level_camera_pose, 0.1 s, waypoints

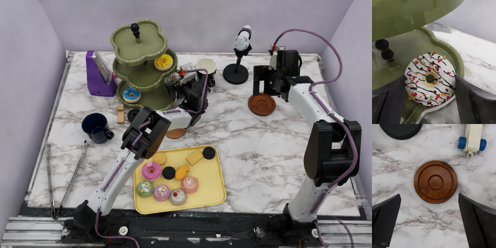R 297 821 640, -3 70 71, 100 0 5, 86. L -47 904 741, -56 1 83, 83 0 56, 65. Camera 955, 0 86 51, 100 0 0
R574705410497570571600500505086 L488726435444501583583500556065

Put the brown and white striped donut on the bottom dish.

R574705410497570571600501504086 L488726435445501583583500555030
